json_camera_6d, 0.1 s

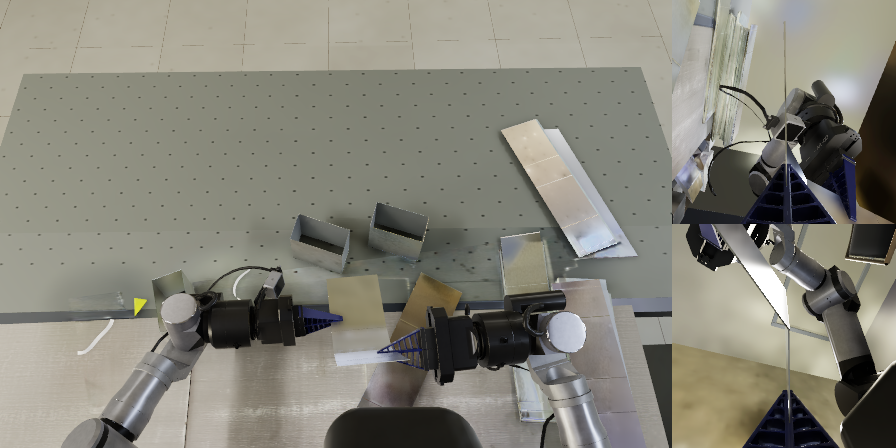R 75 208 901, -100 9 -4, 9 99 -12, 2. L 3 174 1032, 99 -9 5, -2 -66 -75, 1. Camera 1174, 0 -46 -89
{"right": {"position": [0.075, 0.208, 0.901], "rotation": [-0.031, 0.128, 0.991, 0.092, 0.988, -0.125], "gripper": 0.002}, "left": {"position": [0.003, 0.174, 1.032], "rotation": [-0.100, -0.743, 0.662, -0.023, -0.664, -0.748], "gripper": 0.001}}

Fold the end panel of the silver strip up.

{"right": {"position": [0.075, 0.209, 0.903], "rotation": [-0.015, 0.290, 0.957, 0.098, 0.953, -0.287], "gripper": 0.000}, "left": {"position": [0.004, 0.182, 1.029], "rotation": [-0.101, -0.818, 0.567, -0.016, -0.568, -0.823], "gripper": 0.000}}
